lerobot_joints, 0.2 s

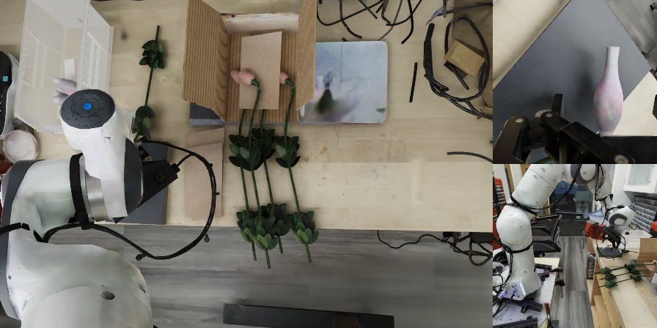R joints 23 38 8 -100 23 132 -30, 517 382 52, -26 28 -92, -62 68 38, 88. Camera 469 -8 865, 12 15 -98, 2 -99 -15
{"j1.pos": 22.6, "j2.pos": 38.0, "j3.pos": 8.2, "j4.pos": -100.2, "j5.pos": 22.9, "j6.pos": 131.6, "j7.pos": -29.6, "grip.pos": 100}

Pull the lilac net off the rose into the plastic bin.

{"j1.pos": 22.6, "j2.pos": 38.0, "j3.pos": 8.2, "j4.pos": -100.2, "j5.pos": 22.9, "j6.pos": 131.6, "j7.pos": -29.6, "grip.pos": 54}
